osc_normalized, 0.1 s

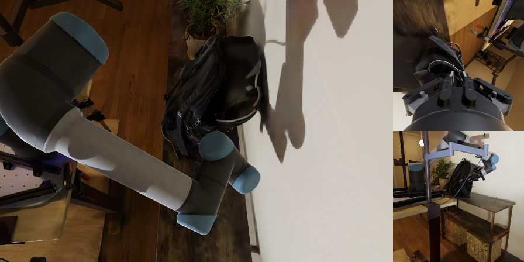R 599 -27 206, -44 75 -50, -69 8 72, 23. Camera 580 -364 903, 3 44 -90, 100 -7 0

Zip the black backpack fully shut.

[-0.001, 0.005, 0.000, 0.000, 0.000, 0.000, 0.47]
